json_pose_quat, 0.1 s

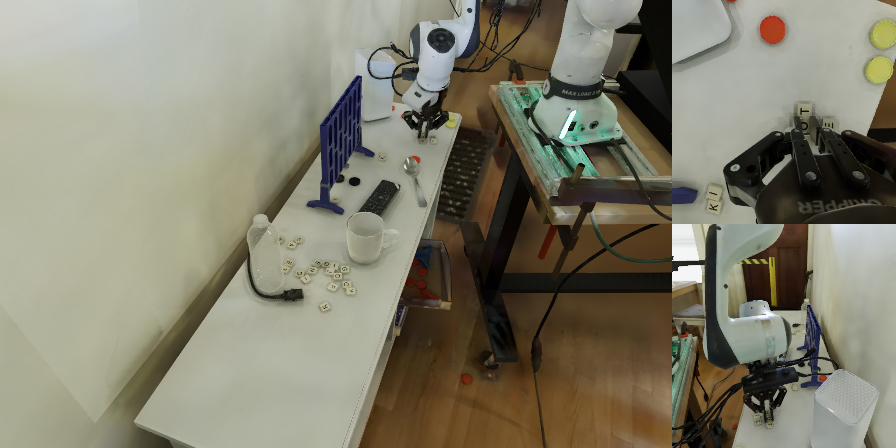R 310 -168 16, -1 -26 -96, -100 3 0, 17. Camera 566 1070 825, 1 -72 -69, -100 0 -1
{"arm": {"position": [0.310, -0.168, 0.016], "rotation": [0.095, 0.689, -0.713, 0.092], "gripper": 0.017}}

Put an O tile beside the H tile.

{"arm": {"rotation": [0.094, 0.688, -0.713, 0.091], "gripper": 0.030}}
